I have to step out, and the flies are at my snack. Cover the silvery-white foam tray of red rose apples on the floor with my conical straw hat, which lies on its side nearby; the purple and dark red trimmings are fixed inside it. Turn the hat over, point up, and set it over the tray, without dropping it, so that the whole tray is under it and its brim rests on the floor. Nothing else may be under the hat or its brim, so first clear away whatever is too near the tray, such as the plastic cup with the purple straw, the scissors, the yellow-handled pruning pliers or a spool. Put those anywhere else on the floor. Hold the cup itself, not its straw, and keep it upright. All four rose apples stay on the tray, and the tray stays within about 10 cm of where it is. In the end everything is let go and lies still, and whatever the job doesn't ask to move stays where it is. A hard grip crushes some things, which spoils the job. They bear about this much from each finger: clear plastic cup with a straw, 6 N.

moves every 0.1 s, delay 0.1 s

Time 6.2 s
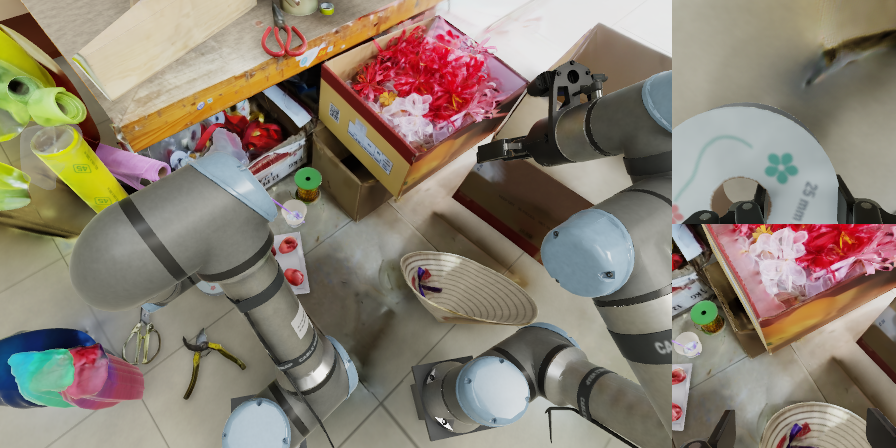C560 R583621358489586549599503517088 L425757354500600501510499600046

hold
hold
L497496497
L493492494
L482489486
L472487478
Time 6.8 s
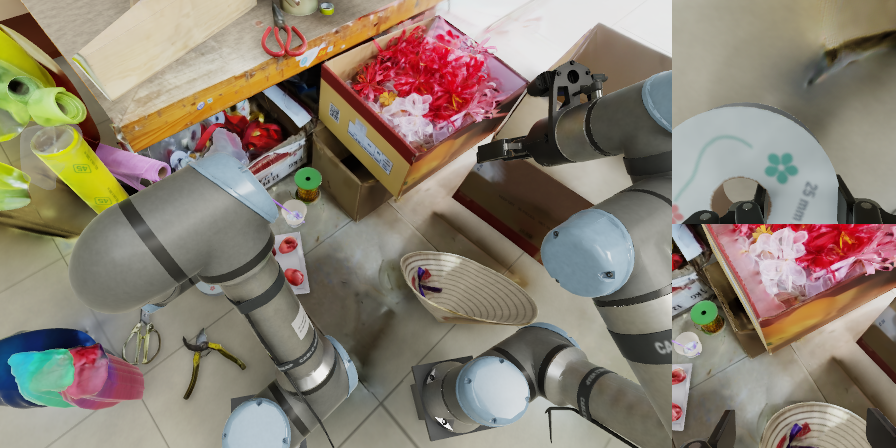C560 R583621358489586549599503517088 L424756353500600501510499600046

L456494468
L443501459
L438516456
L436528456
L449540464
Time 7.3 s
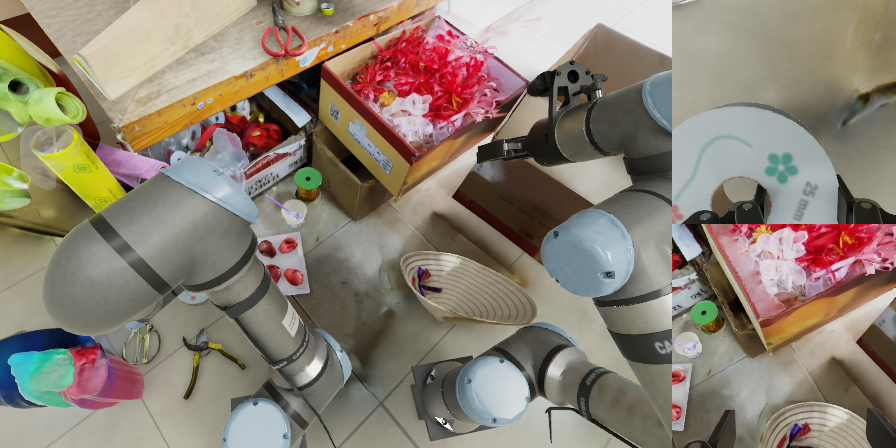C560 R583621358489586549599503517088 L411755343500600501510499600046

L461548473
L475545483
L484540490
L491533495
L495527497
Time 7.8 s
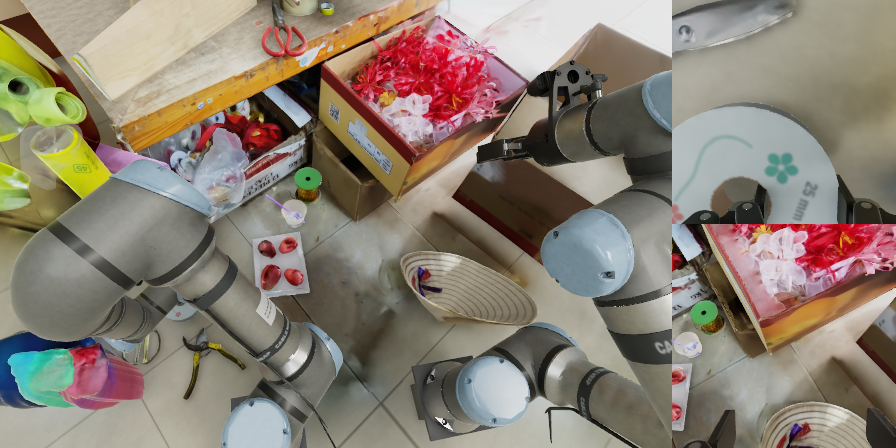C560 R583621358489586549599503517088 L400768335500600500510499600046

L497519499
L498513500
L498508500500500500518
L498505500500500500518
L498503500500500501518
